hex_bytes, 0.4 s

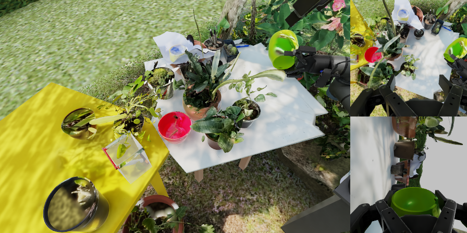R 383 552 674, -96 0 26, -2 -100 -8, 83. L 254 233 432, -26 88 39, 84 0 55, 88. Camera 659, -9 79 61, 99 11 0

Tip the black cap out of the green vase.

8037F07FE8078016E55EA800800800800800800001
